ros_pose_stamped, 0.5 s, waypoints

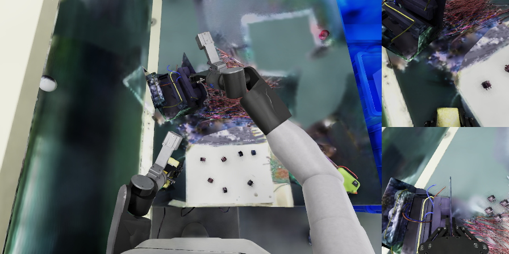R 606 4 86, 50 43 -75, 42 -88 -23, 3. L 290 82 20, 44 -23 -87, -46 -89 0, 46. Camera 157 8 848, 31 1 -95, 0 -100 -1
right_pose: {position: {x: 0.6059, y: 0.0041, z: 0.0858}, orientation: {x: -0.920, y: -0.167, z: -0.307, w: 0.180}}
right_gripper: {position: 0.0030}
left_pose: {position: {x: 0.2901, y: 0.0822, z: 0.0196}, orientation: {x: 0.939, y: -0.230, z: 0.247, w: 0.060}}
left_gripper: {position: 0.0458}

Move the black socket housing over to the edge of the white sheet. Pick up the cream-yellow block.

right_pose: {position: {x: 0.6068, y: 0.0028, z: 0.1020}, orientation: {x: -0.918, y: -0.164, z: -0.311, w: 0.182}}
right_gripper: {position: 0.0000}
left_pose: {position: {x: 0.2935, y: 0.0987, z: 0.0723}, orientation: {x: 0.919, y: -0.295, z: 0.251, w: 0.068}}
left_gripper: {position: 0.0000}
